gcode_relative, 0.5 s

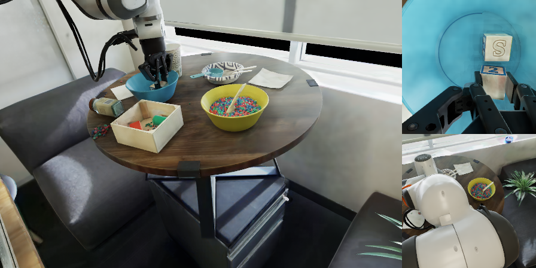R 635 66 45, -2 1 -100, 98 19 -2, 31. Camera 235 -583 379, 52 62 -60, 71 -70 -10

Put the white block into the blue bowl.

G91 G1 X-0.1 Y0.3 Z0.0 A0.0 B0.0 C0.0 S0.0
